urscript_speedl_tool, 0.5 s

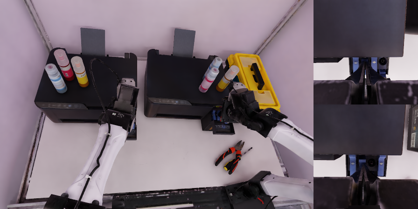R 385 673 365, -1 75 66, 100 -1 3, 0. L -31 663 328, -4 76 65, 100 0 6, 0. Camera 821, 13 86 50, 99 -15 0

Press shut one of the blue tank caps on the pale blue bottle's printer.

speedl(in_tool([-0.053, 0.011, 0.017, -0.04, -0.15, -0.05]), a=5) # right
rq_move(255) # right
speedl(in_tool([-0.060, -0.007, 0.026, 0.03, -0.20, 0.03]), a=5) # left
rq_move(255) # left
